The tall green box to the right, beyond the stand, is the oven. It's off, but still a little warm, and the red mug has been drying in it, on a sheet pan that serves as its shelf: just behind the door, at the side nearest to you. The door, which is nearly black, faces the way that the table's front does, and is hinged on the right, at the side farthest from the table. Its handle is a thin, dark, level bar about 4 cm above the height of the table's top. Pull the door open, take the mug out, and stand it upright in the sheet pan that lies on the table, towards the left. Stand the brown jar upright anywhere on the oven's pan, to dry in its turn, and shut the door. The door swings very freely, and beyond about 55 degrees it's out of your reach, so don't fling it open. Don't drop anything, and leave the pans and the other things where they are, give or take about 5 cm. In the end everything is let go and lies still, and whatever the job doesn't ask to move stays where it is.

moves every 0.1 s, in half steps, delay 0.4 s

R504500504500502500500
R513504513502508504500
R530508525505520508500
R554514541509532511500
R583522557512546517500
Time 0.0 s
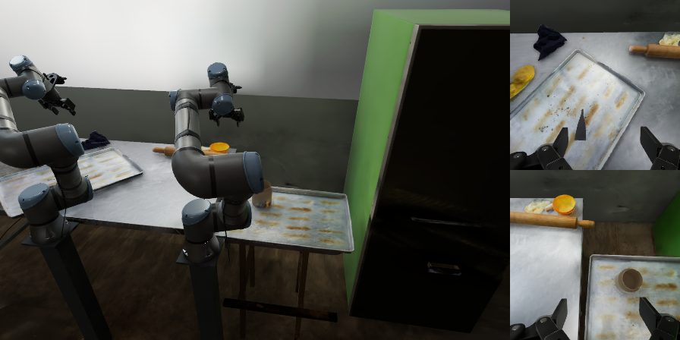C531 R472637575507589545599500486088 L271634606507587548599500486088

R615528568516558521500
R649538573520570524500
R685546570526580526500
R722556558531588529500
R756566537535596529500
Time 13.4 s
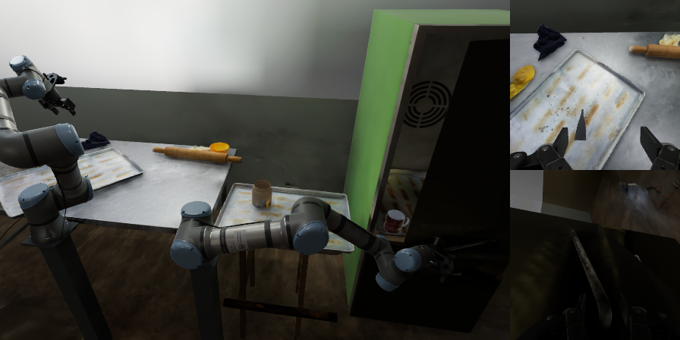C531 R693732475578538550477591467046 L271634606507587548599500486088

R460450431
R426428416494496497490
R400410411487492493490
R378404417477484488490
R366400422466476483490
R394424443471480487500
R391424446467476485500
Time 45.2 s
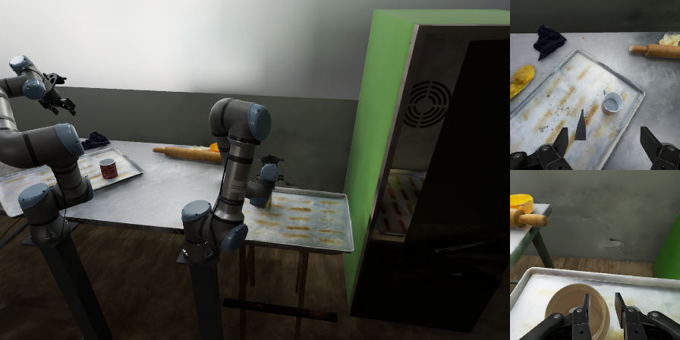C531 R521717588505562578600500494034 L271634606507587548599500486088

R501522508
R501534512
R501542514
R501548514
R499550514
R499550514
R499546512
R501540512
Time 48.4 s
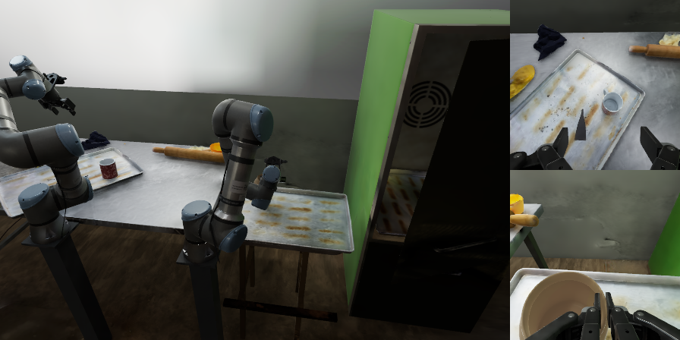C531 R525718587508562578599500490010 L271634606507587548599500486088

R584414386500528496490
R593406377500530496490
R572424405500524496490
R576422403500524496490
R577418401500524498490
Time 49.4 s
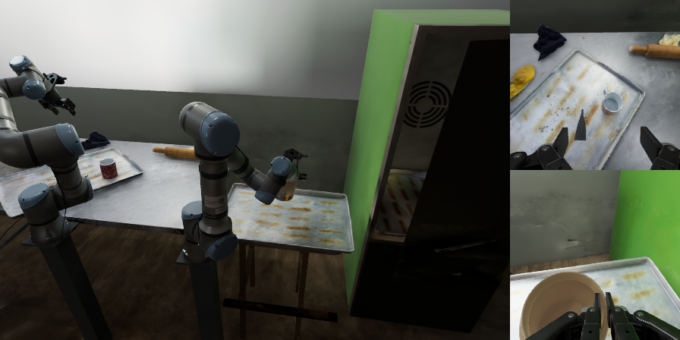C531 R551692553532563571592496462010 L271634606507587548599500486088

R595410395500528496490
R604404388500530496490
R582424412500524498490
R586422410498524496490
R590418410498524496490
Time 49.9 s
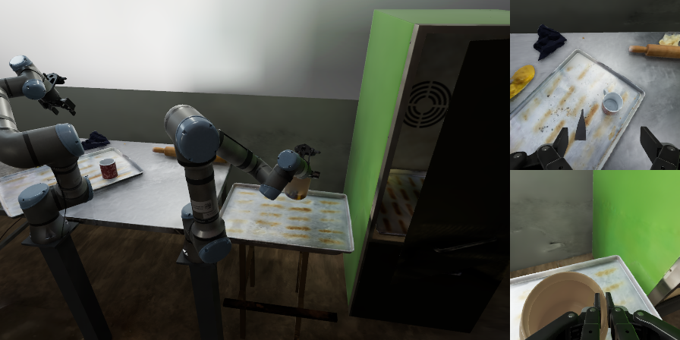C531 R564680538542563566587495450010 L271634606507587548599500486088

R601410400498526496490
R611402394498530496490
R587424416498524498490
R591422416498524496490
R595420413500524496490
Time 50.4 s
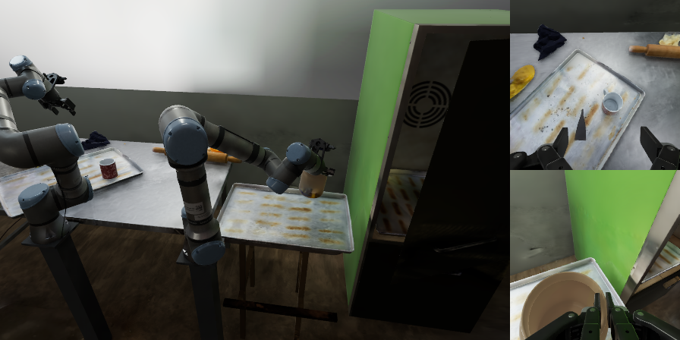C531 R578668524551563559579493439010 L271634606507587548599500486088

R604412404500528496490
R613406397500530496490
R589426418500524498490
R591424416498524498490
R595420413498524498490
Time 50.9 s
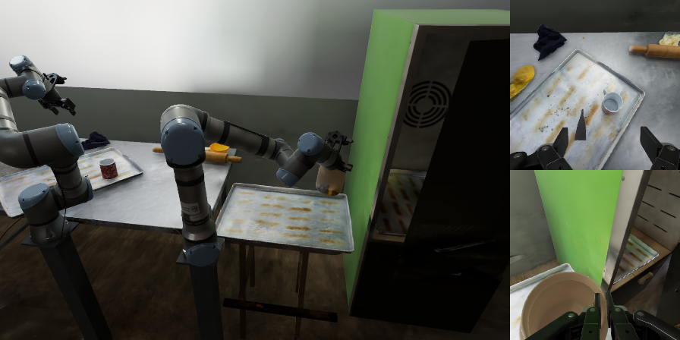C531 R593656511559563551570491429010 L271634606507587548599500486088

R606412406498528496490
R615404397498530496490
R589424420498524496490
R593422417498524496490
R565444440500516498490
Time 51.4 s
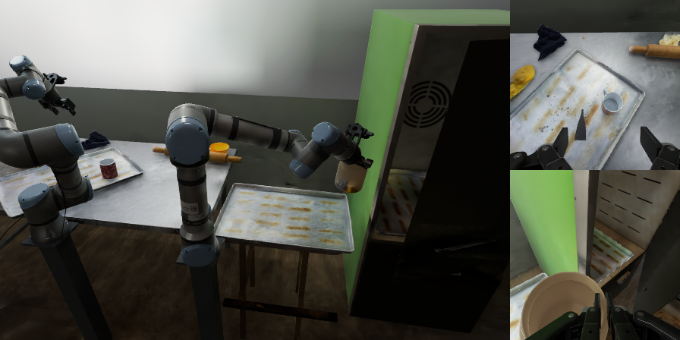C531 R608644498566562542560490420010 L271634606507587548599500486088

R544460458500512498490
R526476474500506500490
R513486485
R505492491
R503494494
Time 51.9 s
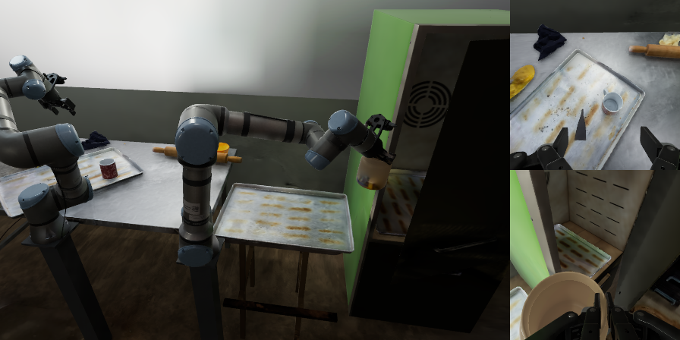C531 R622633486572561533549488414010 L271634606507587548599500486088

R502496496
hold
hold
hold
hold
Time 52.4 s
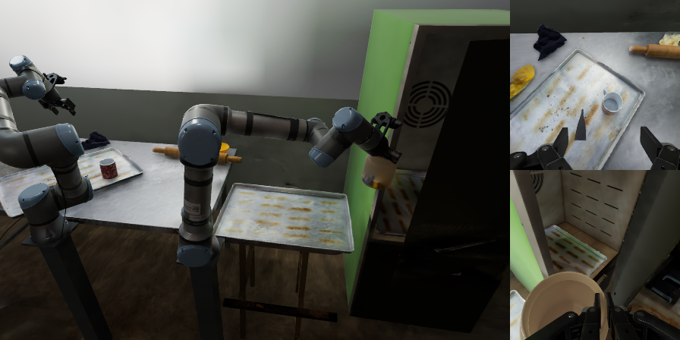C531 R624631483572562531547488413010 L271634606507587548599500486088

hold
R507504505
R532516517
R567534534500496500490
R612558558500494498490
R654588582500490498490
R688622606500488498490
R655604588500490500490
R670636607500488500490
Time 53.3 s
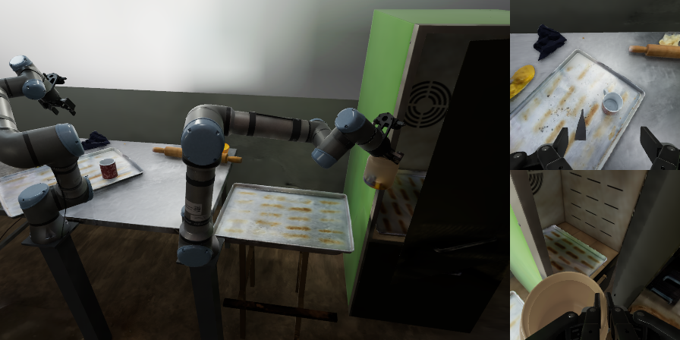C531 R628632484572562531548488413010 L271634606507587548599500486088

R680670624500486500490
R644644603500488500490
R656684625500486500490
R611640594500490500490
R621684616500488500490
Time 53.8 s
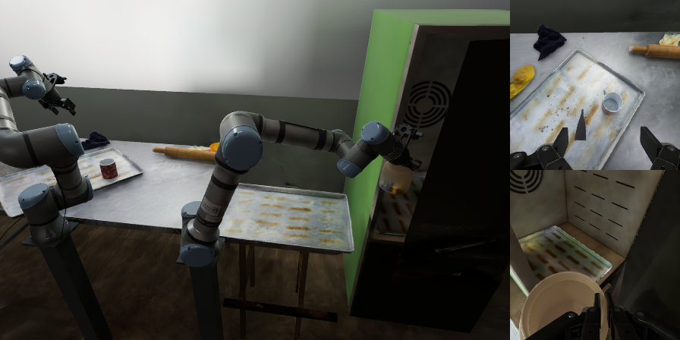C531 R652648497571561535552488416010 L271634606507587548599500486088

R625726635500486500490
R598690612500488500490
R598726628500486500490
R567670592500490500490
R564702607500488500490
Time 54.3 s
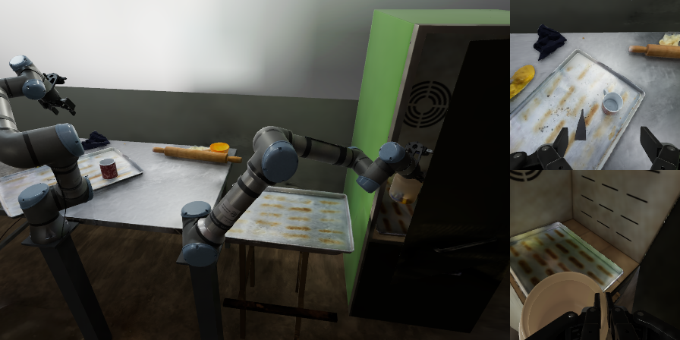C531 R672670512568561539557488419010 L271634606507587548599500486088

R554726614500488500490
R540684591500490500490
R531698594500490500490
R520690587500490500490
R511676579500490500490
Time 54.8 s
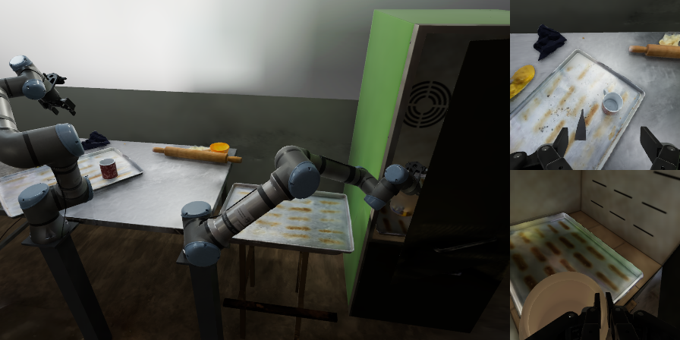C531 R687703531566562544563488423010 L271634606507587548599500486088

R506644566500492500490
R502598544
R501558528
R499530516
R499514510
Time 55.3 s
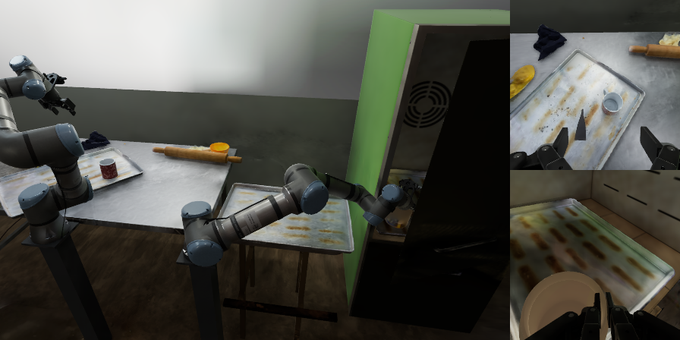C531 R692732544563562547567488426010 L271634606507587548599500486088

R499506506
R499504506
R500502504
hold
hold
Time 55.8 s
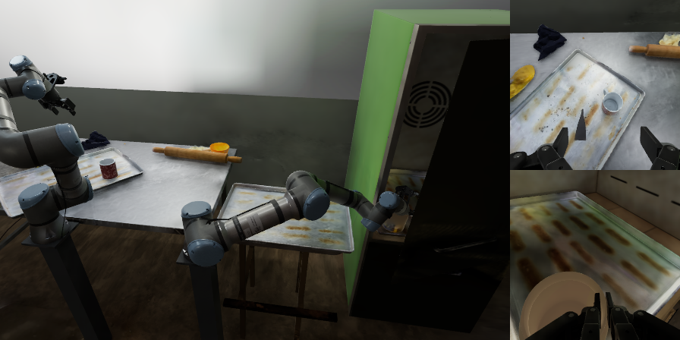C531 R692742548562562548568488428010 L271634606507587548599500486088

hold
R500502500
R500504498
R500506498
R500506498
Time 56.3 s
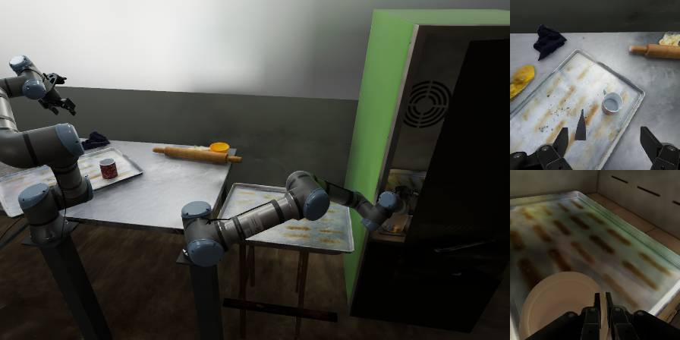C531 R692742549562562548568488428010 L271634606507587548599500486088

R500508498
R500506498
R500506500
R500506500
R500508498
R500510498
R500500500
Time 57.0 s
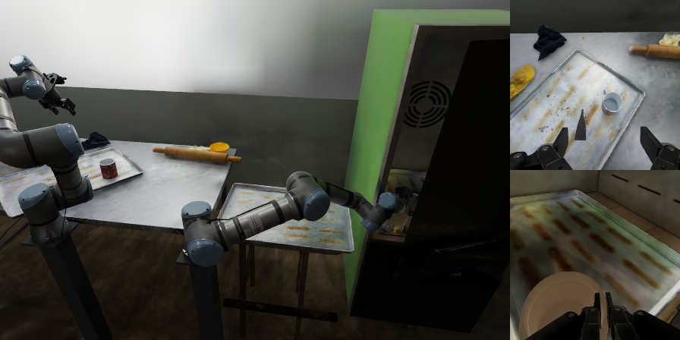C531 R692743549562562548568488428010 L271634606507587548599500486088

hold
hold
hold
R500500500500500500522
R500500500500500500522
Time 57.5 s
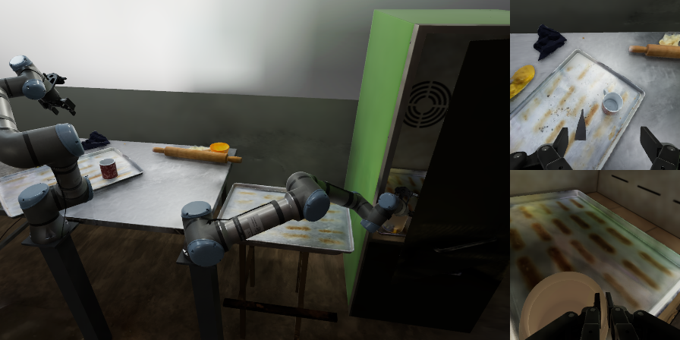C531 R692744549562561549568488428010 L271634606507587548599500486088

R500500500500500500522
R500500500500500500522
R500500500500500500519
hold
hold
hold
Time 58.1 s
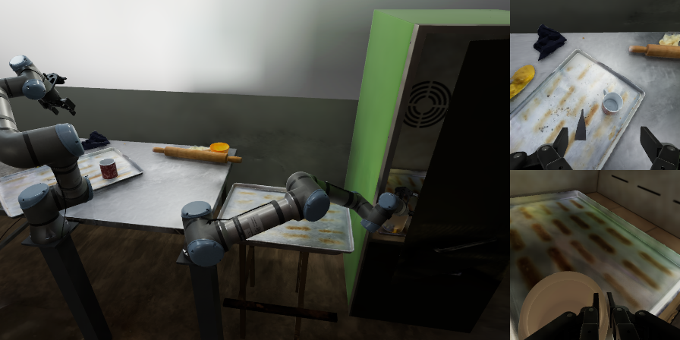C531 R692743549562561549568488428021 L271634606507587548599500486088

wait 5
R497452490
R496404480
R492378438500500500468
R493366398500500500468
R480372367500506500468
R482406389500506500490
R469408380500512500477
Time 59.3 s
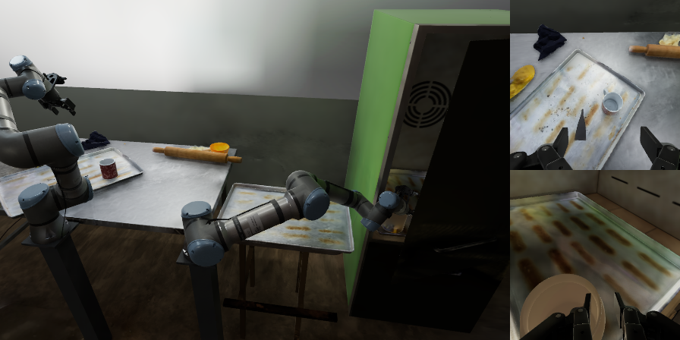C531 R692740548562561549568488428032 L271634606507587548599500486088

R446408386500516500492
R419400383500520500500
R429420408500516500500
R408416418500518500500
R393412425500518498500
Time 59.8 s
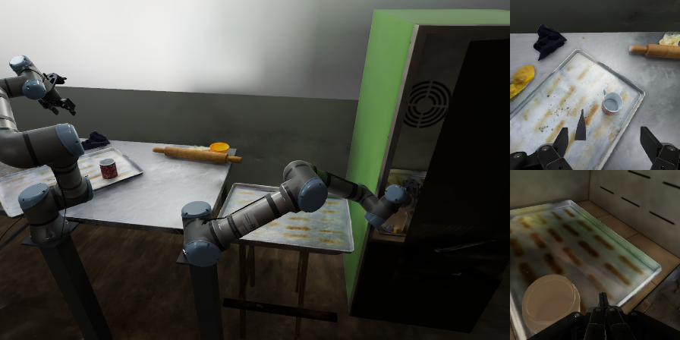C531 R689723532563562547566488426000 L271634606507587548599500486088

R373402427500522498500
R396420443500518498500
R387416444500518500500
R379414445500518500500
R364404442500520500500
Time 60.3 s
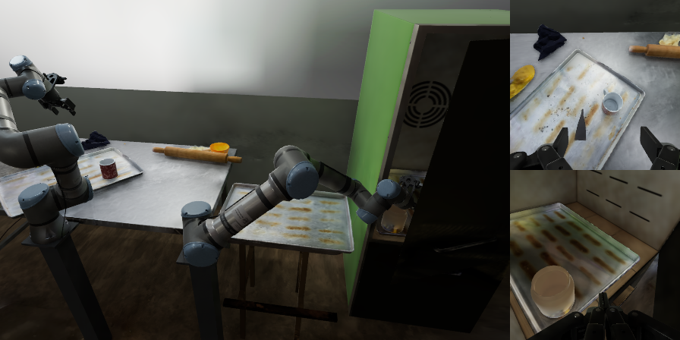C531 R677710519567562541559488420000 L271634606507587548599500486088

R392422456500516500500
R423444469500512500500
R454468482500508500500
R475482490
R488490495
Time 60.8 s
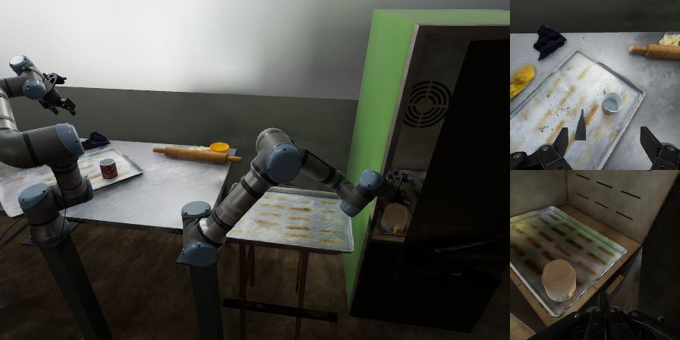C531 R659697510571562534551488415000 L271634606507587548599500486088

R494494499
R498496500
hold
hold
hold
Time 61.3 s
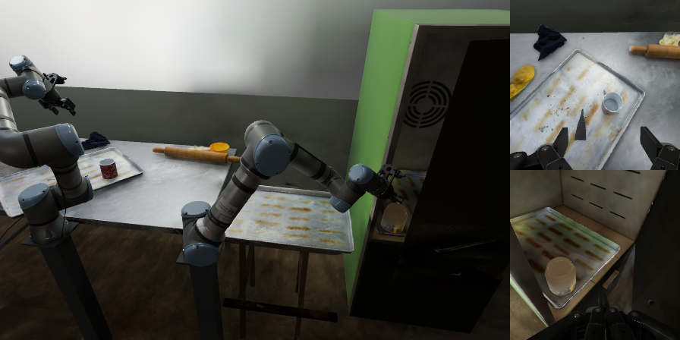C531 R652692506572562531547488413000 L271634606507587548599500486088

hold
R477476470504494498500
R452452440506490497500
R428430410510486495500
R412416389512484495500
R407410378512484495500
R408406372512482495500
R431428400508486497500
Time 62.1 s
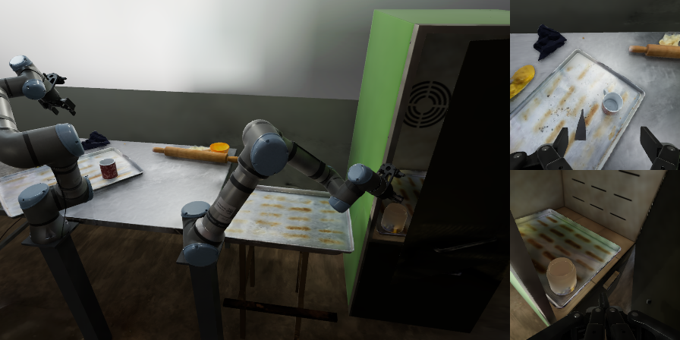C531 R649689504572561533549489413000 L271634606507587548599500486088

R440428393510486497500
R448426386510486497500
R458418369510486495500
R467408356512484495500
R484402349512484495500
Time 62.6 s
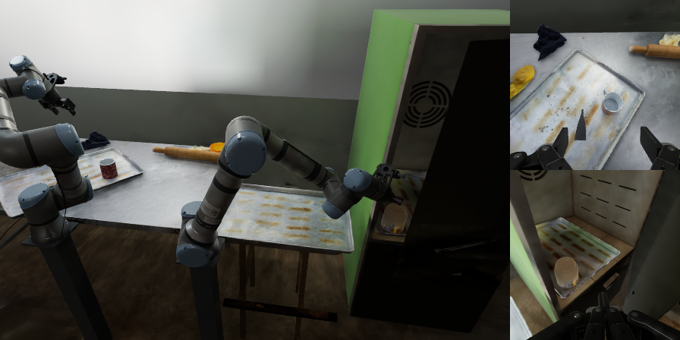C531 R638677488571557541555492417000 L271634606507587548599500486088

R491424382510486495500
R503424379510486495500
R537426398510486495500
R568418410510484495500
R600410449512484495500
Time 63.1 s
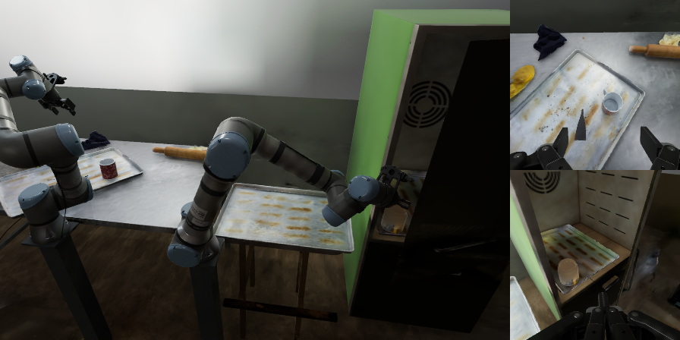C531 R632664468568553550562495422000 L271634606507587548599500486088

R621406487512484495500
R632404520512482497500
R636404544512482497500
R605428555510486497500
R571452558506490497500
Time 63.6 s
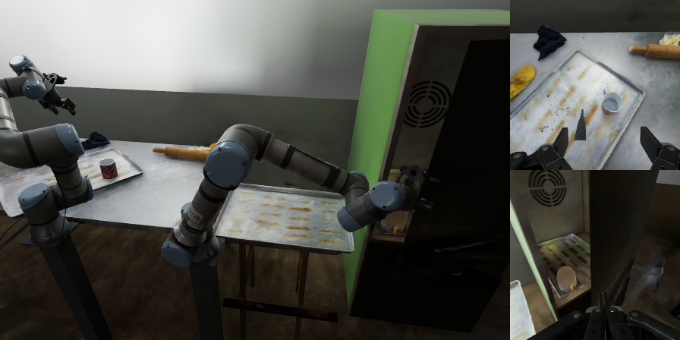C531 R639651454565548558568497426000 L271634606507587548599500486088

R539476555504494500500
R519490553
R509498551
R504502550
R502502550
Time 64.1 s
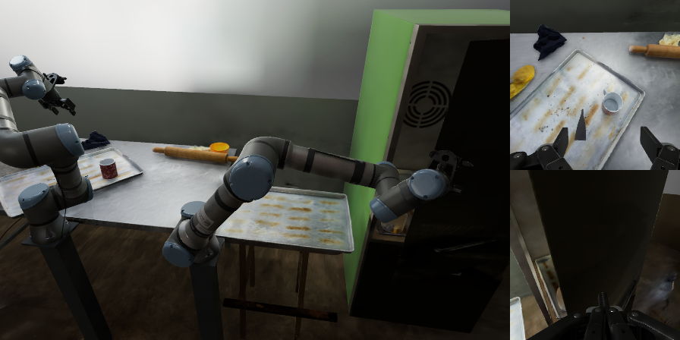C531 R656638460561544566573499432000 L271634606507587548599500486088

R500500546
R498500546
R496500547
R492500547
R492500549
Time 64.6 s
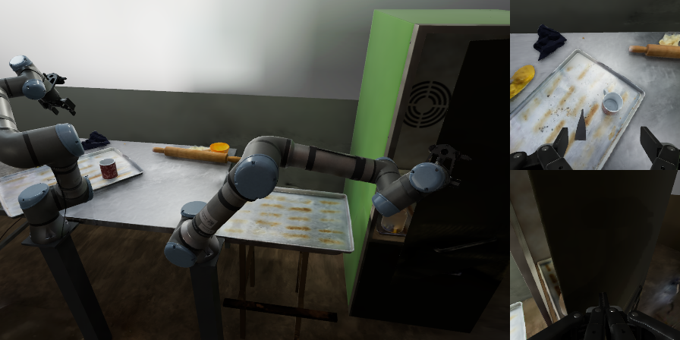C531 R658638468561543567574500433000 L271634606507587548599500486088

R490500549
R490500549
R490500549
R490500545
R490500545
